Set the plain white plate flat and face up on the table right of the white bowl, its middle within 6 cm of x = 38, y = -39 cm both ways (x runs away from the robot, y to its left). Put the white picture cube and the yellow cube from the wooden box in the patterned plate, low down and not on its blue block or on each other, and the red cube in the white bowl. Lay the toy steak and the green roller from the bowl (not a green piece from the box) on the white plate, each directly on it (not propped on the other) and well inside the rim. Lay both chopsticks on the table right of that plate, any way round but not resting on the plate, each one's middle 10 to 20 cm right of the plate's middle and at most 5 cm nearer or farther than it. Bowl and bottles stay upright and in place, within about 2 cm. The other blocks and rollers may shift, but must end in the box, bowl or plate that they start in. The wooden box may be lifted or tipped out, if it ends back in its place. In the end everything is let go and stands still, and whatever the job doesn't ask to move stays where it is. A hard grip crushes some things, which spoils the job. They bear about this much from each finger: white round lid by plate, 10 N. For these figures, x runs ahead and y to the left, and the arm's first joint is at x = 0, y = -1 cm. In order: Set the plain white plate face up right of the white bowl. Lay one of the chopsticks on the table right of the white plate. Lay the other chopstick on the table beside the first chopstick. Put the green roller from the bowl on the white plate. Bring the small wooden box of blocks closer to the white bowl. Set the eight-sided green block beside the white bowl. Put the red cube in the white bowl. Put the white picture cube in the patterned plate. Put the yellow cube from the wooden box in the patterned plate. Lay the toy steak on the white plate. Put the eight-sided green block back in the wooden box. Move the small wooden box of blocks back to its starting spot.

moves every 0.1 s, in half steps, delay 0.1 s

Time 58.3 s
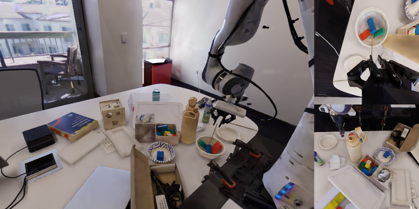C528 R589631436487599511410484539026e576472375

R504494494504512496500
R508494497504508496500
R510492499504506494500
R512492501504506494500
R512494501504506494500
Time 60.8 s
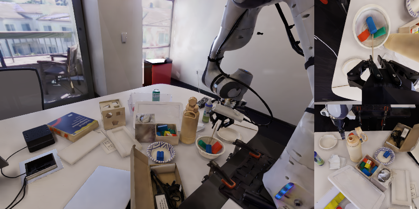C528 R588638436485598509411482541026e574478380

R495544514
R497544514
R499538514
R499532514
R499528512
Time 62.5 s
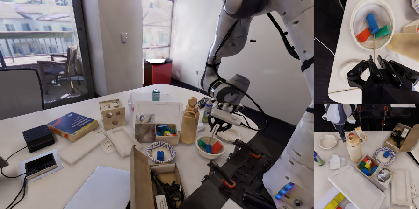C528 R587644437484598509411482542026e572483384

hold
hold
hold
R500500500500500500474
R500500500500500500474
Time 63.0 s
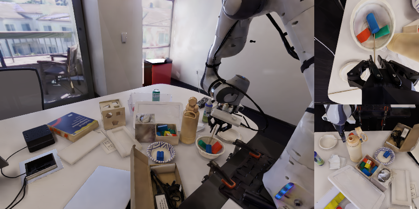C528 R588645437484598508411482542023e572484384

R500500500500500500477
R500500500500500500487
hold
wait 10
R502492502504500498496
R502484506508500497496
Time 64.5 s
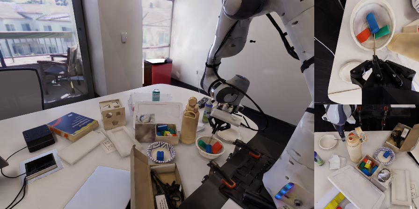C528 R588645437484598509411481542004e572484384

R509478515508500495496
R516470527506500496496
R522464537
R527460540
R531458542
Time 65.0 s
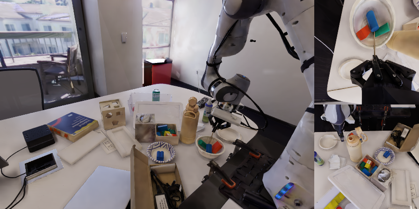C528 R589643441484598511410481540004e573483384

R529458540
R524460537
R520460535
R518448531
R516436529
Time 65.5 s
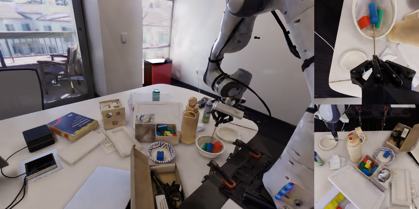C528 R595638449486598512410482540004e576481384

R516424527496502502496
R512414523494498504496
R511426517488484503496
R513442511480472503496
R521464513480464497496
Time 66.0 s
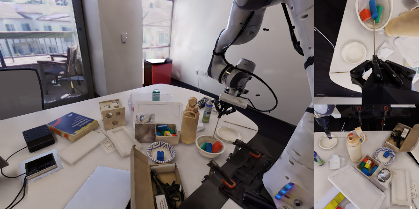C528 R599627455484598507407482532004e579477382

R531482518482458493496
R537498522485456489496
R544512525487452485496
R550522527487448483496
R554528529489448483496
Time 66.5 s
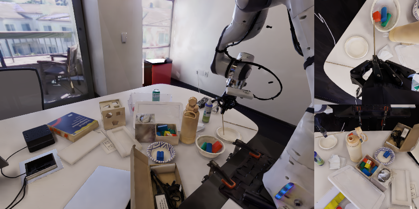C528 R604625459488599496401488506004e581479384

R554530533489446483496
R554530533489446481496
R554530535489446481496
R552530535487446483496e500552538
R552532535487446483496e504552538
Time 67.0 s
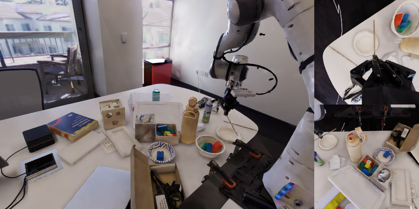C528 R614631465500599489404497472004e580487391

R550534537487448483496
R549536543487448485496
R545538547485448485496
R545540547485446485496
R545542547485446485496
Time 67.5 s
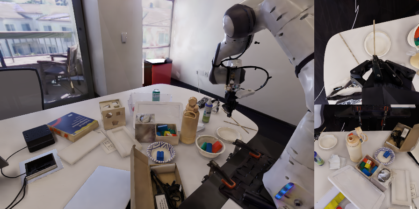C528 R623637471514598484419502442004e581497397

R545546543485446485496
R545548543485448485496
R545550543485448485496
R545550545485448485497
R541548543487450485496
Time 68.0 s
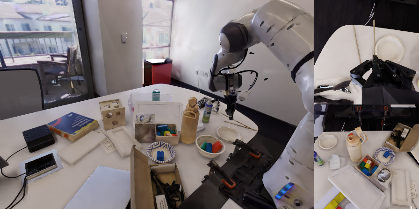C528 R631647477526595483442501418004e582508402

R537544544489454485496
R524528537493468488496
R514528531497480492496e515536513
R508526526500488494496
R503526522502494496496
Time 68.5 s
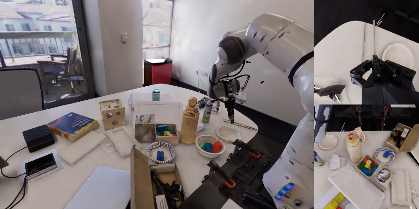C528 R635655479534592482459498409004e583517405

R503518522
R503516520
R501514520504498496497
R499514520
R499512518
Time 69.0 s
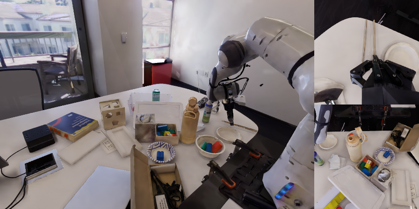C528 R636659480534592482459497409004e585521406

R499508518504498496497
R501502518504498496497
R501498518504500496496
R499494518504500496497
R499494514
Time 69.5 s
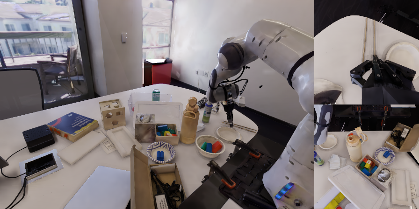C528 R636660480534592482460497408004e585522407

R497494508
R498496504
R498496504
R500494504
R500494504
R500494504
R500494504
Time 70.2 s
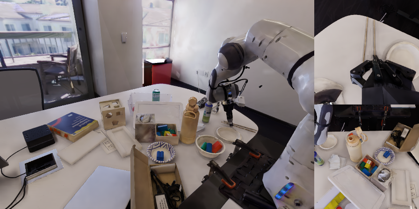C528 R636660481535592483461498408004e585522407

R500496502
R498496500
R498496498
R498496498
R498496496
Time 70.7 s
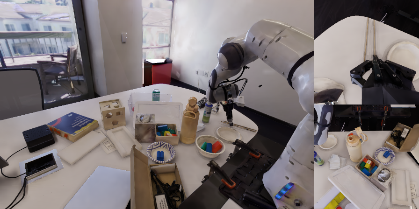C528 R636660481536592484460499408004e585522407

R498496496
R498496496
R498496496500500500514
R498496496500500500512
R498496496500500500511
R500496498
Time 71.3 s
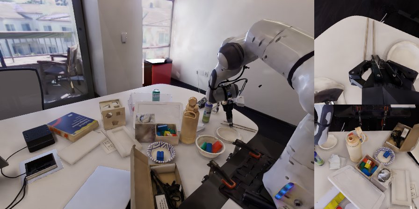C528 R636660481536592484460500408017e585522407

hold
hold
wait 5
R500476496
R499450492
R478442473503494508500
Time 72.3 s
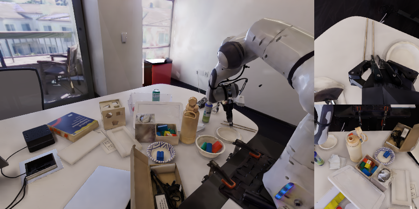C528 R635658481536592484460500409016e584519406

R457440457503490516500
R453454451503488518500
R440466436501486522500
R433474428504484526500
R429478420504484530500
